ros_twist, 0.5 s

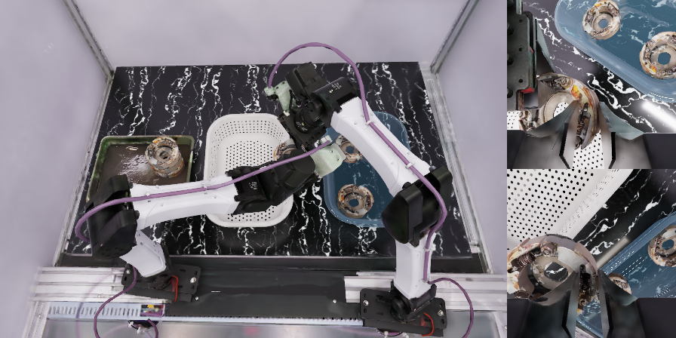R 336 -23 199, 26 30 -92, 77 -63 1, 20. L 268 -42 203, 73 -49 -48, -67 -66 -34, 23. Camera -161 -2 973, 47 10 -88, 13 -99 -4

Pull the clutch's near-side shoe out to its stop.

right_twist: {linear: {x: -0.004, y: 0.000, z: -0.001}, angular: {x: 0.00, y: 0.00, z: 0.02}}
right_gripper: {position: 0.000}
left_twist: {linear: {x: -0.001, y: -0.002, z: 0.001}, angular: {x: 0.00, y: 0.01, z: 0.05}}
left_gripper: {position: 0.000}
